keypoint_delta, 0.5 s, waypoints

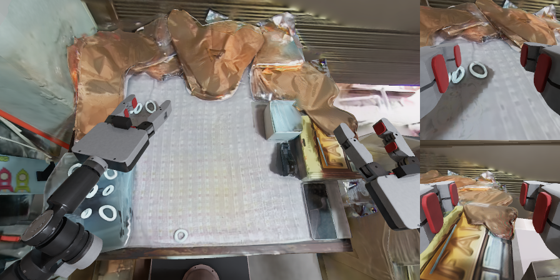R 450 474 232, -15 19 97, 99 3 15, 106. L -169 556 342, 25 42 87, 97 -9 -24, 106. Camera 623, 5 93 36, 100 -5 0

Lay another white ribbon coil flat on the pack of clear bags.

R503497500503501500494502500 L497528504498501501498499499
